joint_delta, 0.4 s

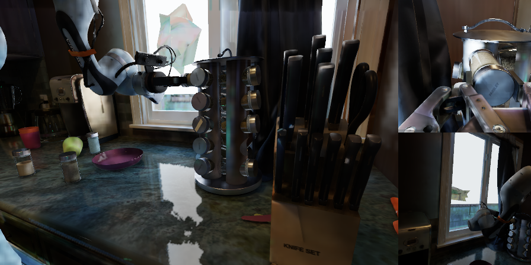R joints 28 24 -10 -114 -68 76 -40, 516 -107 294, -13 -99 1, -99 13 0, 47. Camera -47 -405 278, 88 42 -24, 42 -91 -4

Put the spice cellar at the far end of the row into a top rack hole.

R491494499490493508502460
